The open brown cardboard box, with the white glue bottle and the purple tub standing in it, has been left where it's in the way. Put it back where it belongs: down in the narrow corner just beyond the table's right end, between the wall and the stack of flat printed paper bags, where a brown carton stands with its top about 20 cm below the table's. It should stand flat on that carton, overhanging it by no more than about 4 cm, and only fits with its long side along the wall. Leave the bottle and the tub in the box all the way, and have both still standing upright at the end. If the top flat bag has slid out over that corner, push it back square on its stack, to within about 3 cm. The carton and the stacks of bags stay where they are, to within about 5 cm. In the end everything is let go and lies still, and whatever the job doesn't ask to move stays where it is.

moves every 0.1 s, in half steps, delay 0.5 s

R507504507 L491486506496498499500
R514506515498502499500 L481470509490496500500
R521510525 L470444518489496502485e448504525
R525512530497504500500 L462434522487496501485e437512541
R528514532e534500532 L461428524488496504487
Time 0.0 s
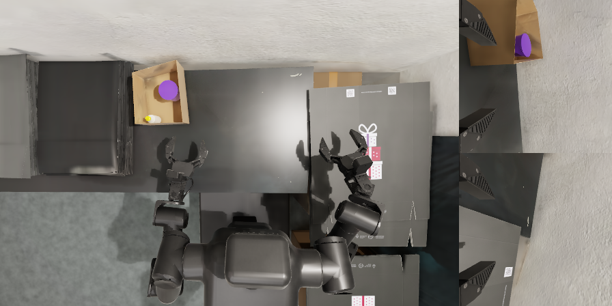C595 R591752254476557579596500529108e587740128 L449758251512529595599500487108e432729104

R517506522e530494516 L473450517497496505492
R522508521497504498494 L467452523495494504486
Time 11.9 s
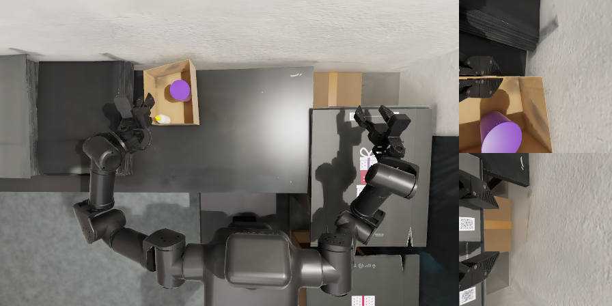C595 R627758278500571571600500501081e606737164 L409756288496579561600500506003e385712172

L576500503501508498498
L575502502500506500498
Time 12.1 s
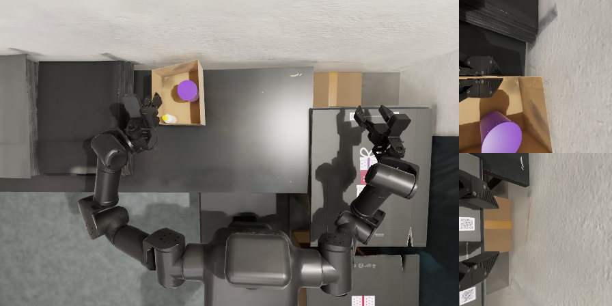C595 R627758278500571571600500501081e606737164 L417756288498579561600500504003e387714174

L578502501500506500498
L579502502501508498498
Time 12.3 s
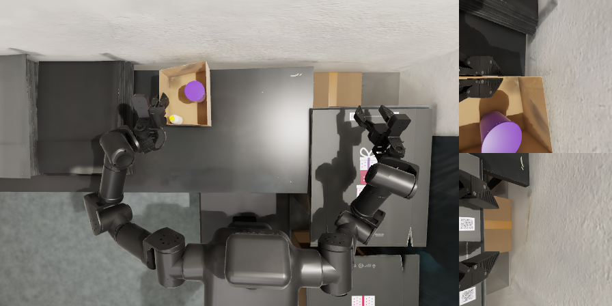C595 R627758278500571571600500501081e606737164 L424757288498579561600501502003e389717176

L579500502501508498498
L575502502500506500498
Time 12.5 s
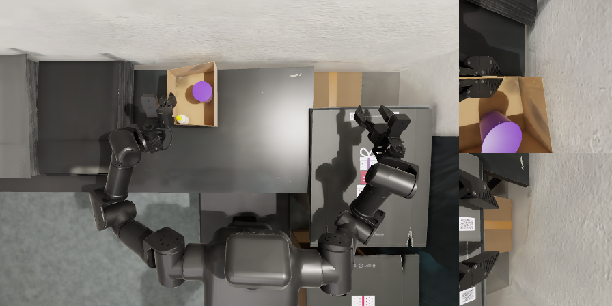C595 R627758278500571571600500501081e606737164 L431757288500579562600500500003e391719179

L578502501498506499498
L576502500498506499498
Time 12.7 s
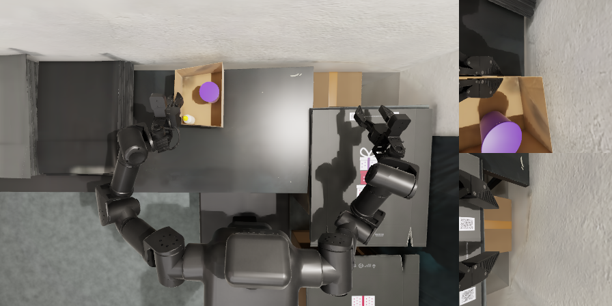C595 R627758278500571571600500501081e606737164 L438757288501579561600501498003e394721181

L573502501500506500498
L569502500500506500498
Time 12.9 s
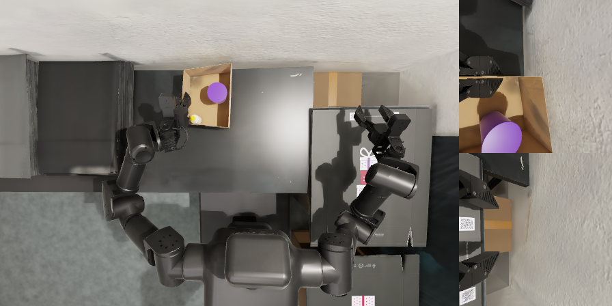C595 R627758278500571571600500501081e606737164 L446757289502579562600500496003e398724184

L563502501
L555502502500504500498
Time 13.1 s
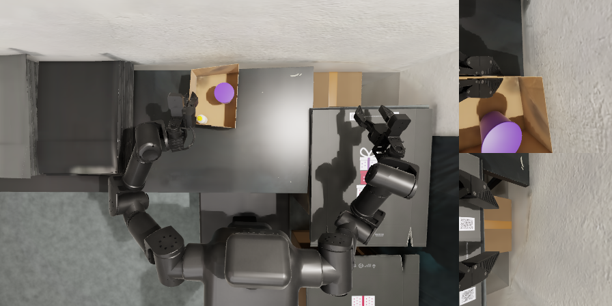C595 R627758278500571571600500501081e606737164 L453757289503579561600500494003e401726187

L552504500e520502517
L544508500e515500513
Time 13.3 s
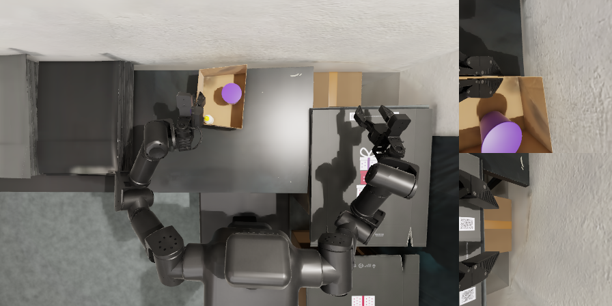C595 R627758278500571571600500501081e606737164 L460758289504579561600500492003e405728190

L538510498
L524506497
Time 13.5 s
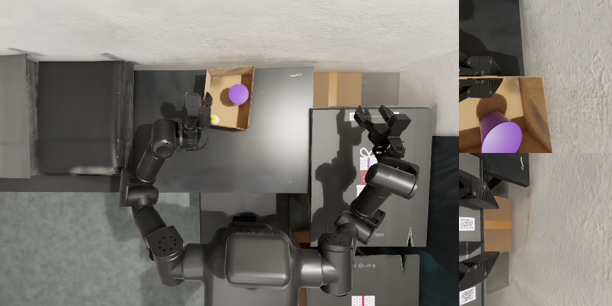C595 R627758278500571571600500501081e606737164 L467758289505579561600500491003e409729192

L521506498
L522506501
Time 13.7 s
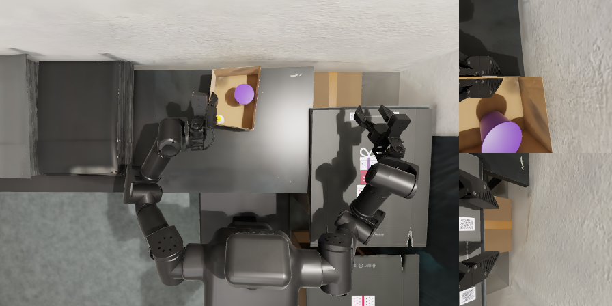C595 R627758278500571571600500501081e606737164 L472758289506579561599500490003e412730194

L520506497
L513508499e496496502
